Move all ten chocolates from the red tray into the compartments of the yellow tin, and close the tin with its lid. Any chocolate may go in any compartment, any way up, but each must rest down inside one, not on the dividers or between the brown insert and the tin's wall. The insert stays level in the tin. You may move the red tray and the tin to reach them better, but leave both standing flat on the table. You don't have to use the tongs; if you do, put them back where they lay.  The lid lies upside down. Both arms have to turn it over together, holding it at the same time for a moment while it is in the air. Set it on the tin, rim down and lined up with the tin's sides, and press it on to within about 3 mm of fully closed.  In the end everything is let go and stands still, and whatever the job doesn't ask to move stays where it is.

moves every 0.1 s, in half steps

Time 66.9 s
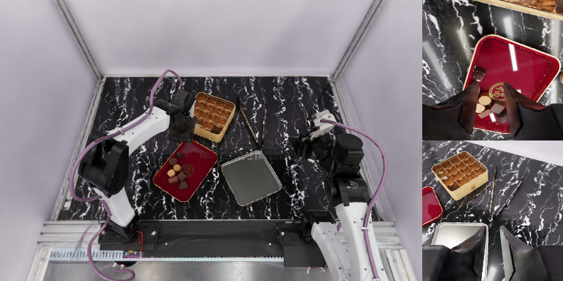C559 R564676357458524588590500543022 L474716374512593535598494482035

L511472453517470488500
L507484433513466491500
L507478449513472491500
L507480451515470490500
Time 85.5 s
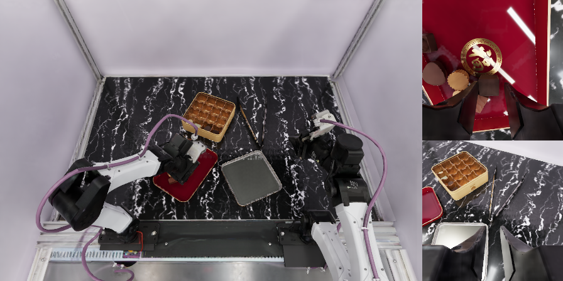C559 R564676357458524588590500543022 L474732346528591531574500432036

L496514498494498505500
L494510499
L496504500
L496504500
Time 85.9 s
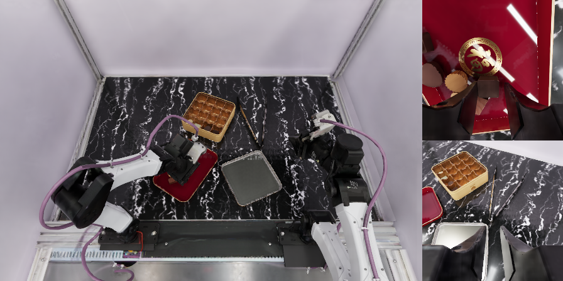C559 R564676357458524588590500543022 L474733346527592530574500432036

L494504499
L494504499
L494504499
L494502499
L496502500
L496502498
L496502498
L496502498
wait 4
L498500498498500502494
L498500498498500502494
L498500500498500502488
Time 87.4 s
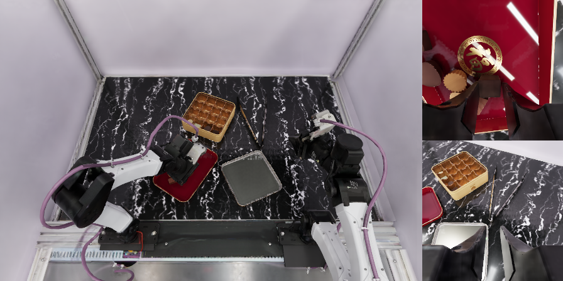C559 R564676357458524588590500543022 L473734345526592529574500432030

L500498502500500500488
L500498502500500500488
L502498502500500500488
L500498502500500500494
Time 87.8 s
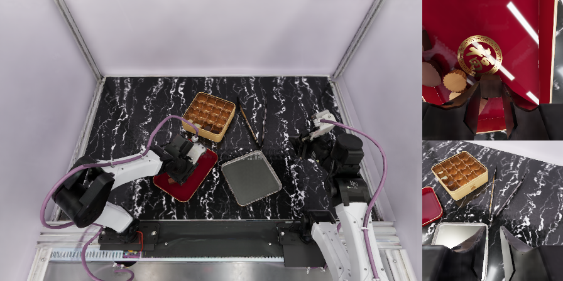C559 R564676357458524588590500543022 L473734345526592529574500432027

L500498502500500500494
L502476504502500498494
L502452504504500498504
L506416517504496498500
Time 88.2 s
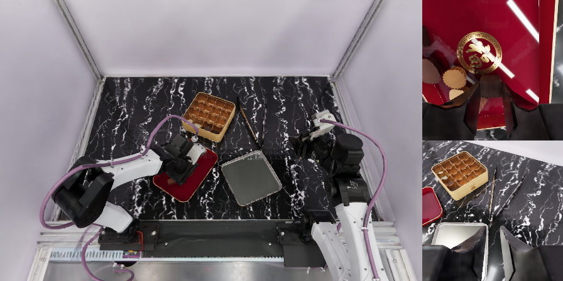C559 R564676357458524588590500543022 L472732344524593527574500432027

L514382537508494495500
L523374568507488493500
L521386584504484496500
L515426587500484500500
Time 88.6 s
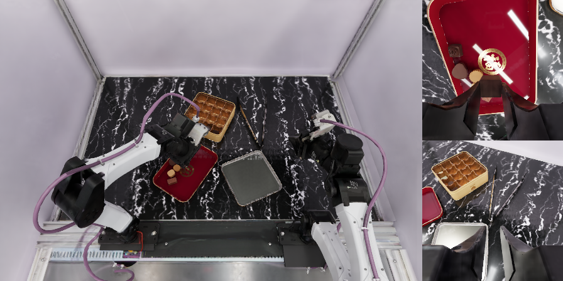C559 R564676357458524588590500543022 L477714356526591532577500436027

L515464583496484502500
L514482577498486502500
L519486583500486498500
L524482592506486495500
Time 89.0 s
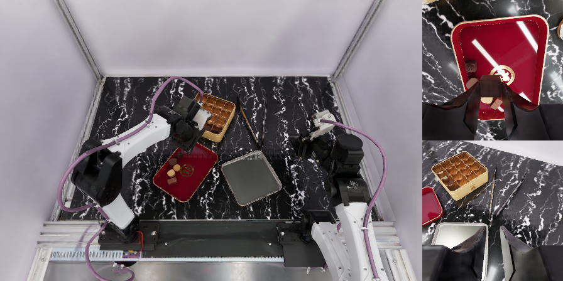C559 R564676357458524588590500543022 L479713367522593530580500441027

L526482600507486493500
L526484600508486495500
L527484602508486495500
L527484602508484495500
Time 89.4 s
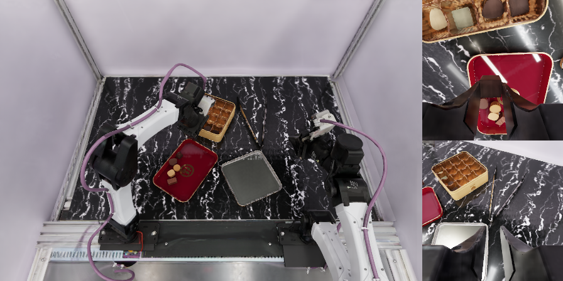C559 R564676357458524588590500543022 L483713382521592532583500445027

L524484600508484495500
L522486598508484495500
L520486596506484495500
L513486569506486497500
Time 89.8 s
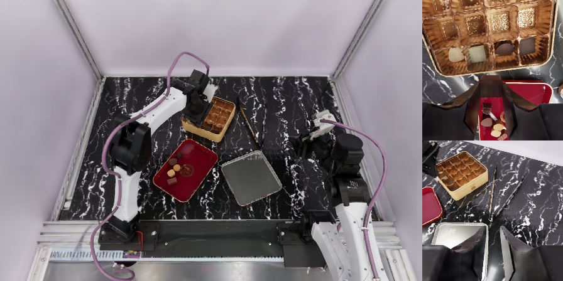C559 R564676357458524588590500543022 L487714397521592534586499449027

L510490561506486497500
L508492554504488500500
L512492561506488497500
L508494559508488497500
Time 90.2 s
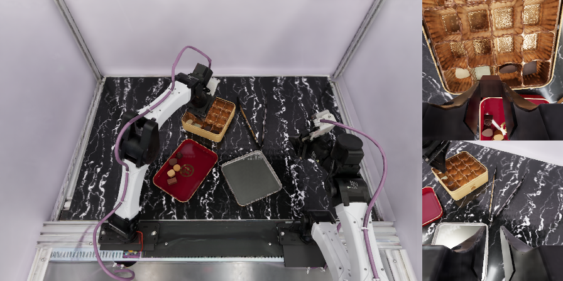C559 R564676357458524588590500543022 L490715404520592535588499452027

L503494546506488499500
L499488534506490499500
L503486534508492499500
L503488530508492497500
